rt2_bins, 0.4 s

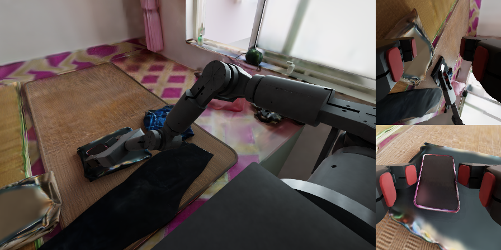R 837 -89 46, 76 26 -59, 32 -95 1, 65. L 741 483 242, 64 -58 -50, 37 -34 87, 106. Base. Head -40 40. Camera 120 -37 705, 59 -49 -64, -64 -77 0

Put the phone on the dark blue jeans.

0 129 128 131 129 127 128 1 128 128 128 128 128 128 0 128 128 128 128 128
